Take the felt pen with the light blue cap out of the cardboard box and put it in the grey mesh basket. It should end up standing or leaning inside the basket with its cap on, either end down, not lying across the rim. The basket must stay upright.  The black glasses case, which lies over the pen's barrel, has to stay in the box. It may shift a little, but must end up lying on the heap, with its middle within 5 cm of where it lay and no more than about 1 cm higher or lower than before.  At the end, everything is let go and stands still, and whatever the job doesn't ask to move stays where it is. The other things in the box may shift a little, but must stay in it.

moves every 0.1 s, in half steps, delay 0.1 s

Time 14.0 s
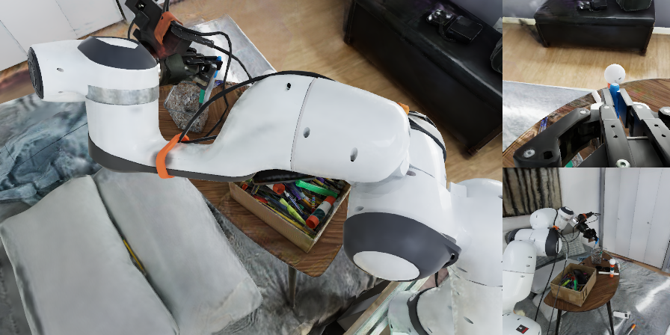C563 R475626383559552562571503430013e542592292

R455460552515474492490
R457460550515474492490
R459460549515474492490
R476458537513484495490
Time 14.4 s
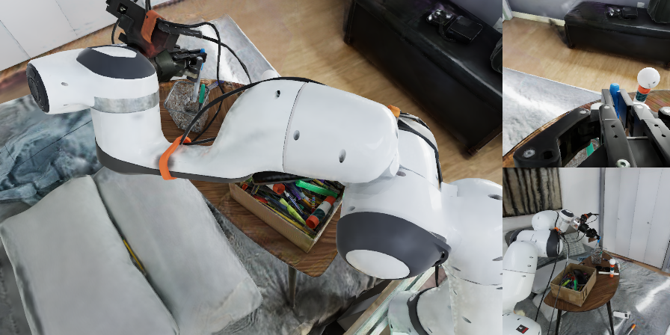C563 R466627389550548572582500443013e541593292

R483458531514486497490
R487458530512488497490
R487456530512488497490
R490456527512490499490
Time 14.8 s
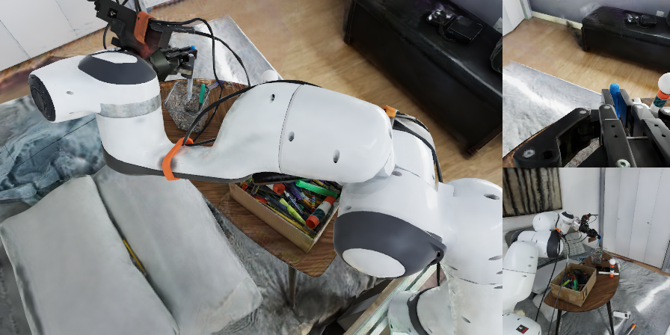C563 R462629392545547576587498450013e541594293

R494456526512492499490
R496458526512494499490
R499458527512494499490
R499458527512494499490
